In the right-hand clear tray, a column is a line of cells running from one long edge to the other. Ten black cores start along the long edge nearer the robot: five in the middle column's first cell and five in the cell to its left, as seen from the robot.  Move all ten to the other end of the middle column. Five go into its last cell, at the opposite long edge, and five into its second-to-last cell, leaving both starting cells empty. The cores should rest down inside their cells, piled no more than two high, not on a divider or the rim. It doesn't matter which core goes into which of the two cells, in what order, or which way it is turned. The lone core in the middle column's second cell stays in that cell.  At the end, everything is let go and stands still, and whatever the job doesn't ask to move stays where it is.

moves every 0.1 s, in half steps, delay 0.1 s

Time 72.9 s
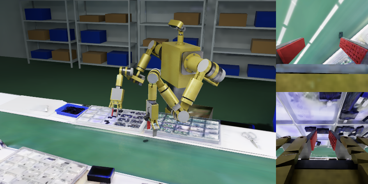C520 R451712688487587452597501474034e481666797 L517696592500600501465499594084e563667597

hold
hold
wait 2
R501490498
R503480499
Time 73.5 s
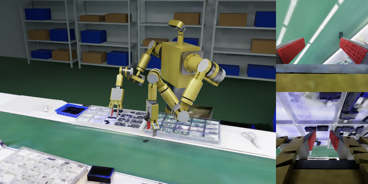C520 R451712688487587453597501474037e481665797 L517696592500600501465499594084e563667597

R501454498
R501430498
R499454497
R499488497
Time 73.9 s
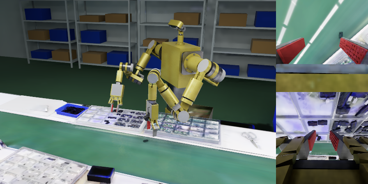C520 R451702688487587453597501474037e478662795 L517696592500600501465499594084e563667597

hold
hold
R499502502500498500500e499500502
R505504504501492503500e500500500
R511506504507486505500e500498496
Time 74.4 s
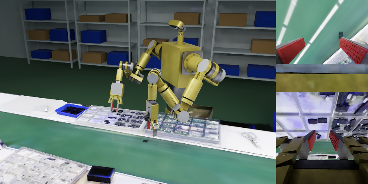C520 R451701688487587452597501476037e478661794 L517696592500600501465499594084e563667597

R517508506510480508500e498494493
R520510510509472510500e500498496
R525512514511466511500e500498494
R528512515515462512500e500494489
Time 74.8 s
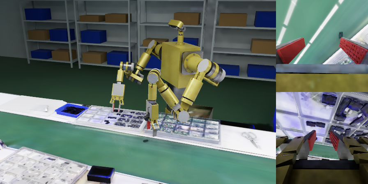C520 R455704691489590457599509494037e478661793 L517696592500600501465499594084e563667597

R530512516517458513500e499492487
R531514518517454513500e500494489
R532514523517450513500e499494491
R534512524517446513500e499494491
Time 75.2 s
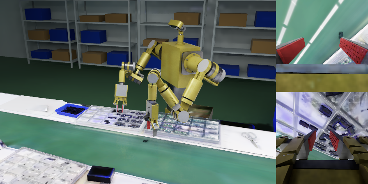C520 R462707695494594466594517530037e478660791 L517696592500600501465499594084e563667597

R533512525517444513500e500494489
R532510527517444511500e500494489
R532510529515444510500e500492489
R529508530515444510500e500494489
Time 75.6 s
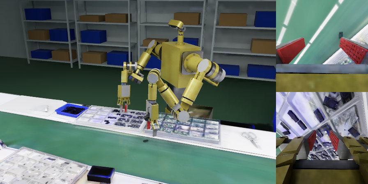C520 R469709701497597477570518569037e478658788 L517696592500600501465499594084e563667597

R526506532516444508500e501492487
R525504529515446506500e501492487
R522504528514450503500e501492487
R518502526514454503500e500492489
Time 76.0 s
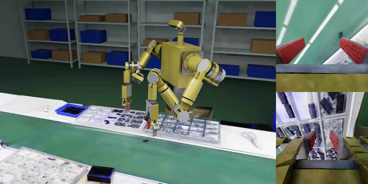C520 R475711708499599488534512593037e478657786 L517696592500600501465499594084e563667597

R516502525511458504500e501494492
R516500521510462502500e500496494
R513500518509468499500e501494492
R510500514506474500500e500496496
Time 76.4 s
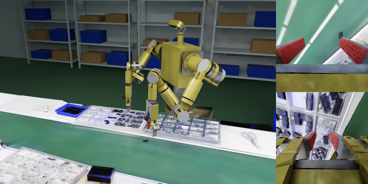C520 R478711713500600497503503600037e478655784 L517696592500600501465499594084e563667597

R506500511504480501500e501498498
R502500507502488501500e501500498
Re501498498
hold
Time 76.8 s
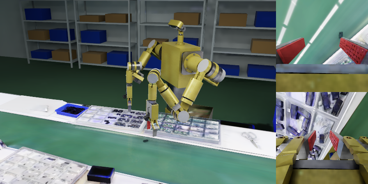C520 R479711716499600500491500600037e478655783 L517696592500600501465499594084e563667597

hold
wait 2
R501502498500500500487
R501502496500500500487
R501504498500500500491
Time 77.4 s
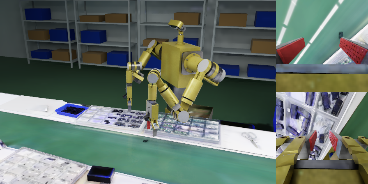C520 R479711716499600500491500600028e479655783 L517696592500600501465499594084e563667597

R501504498e516512491
R501504498e519514490
R504504495
R501504496
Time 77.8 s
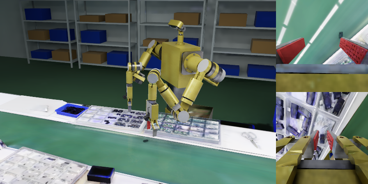C520 R479712715499600500490500600023e480657782 L517696592500600501465499594084e563667597

R501506498
R501504498
hold
Re508504495
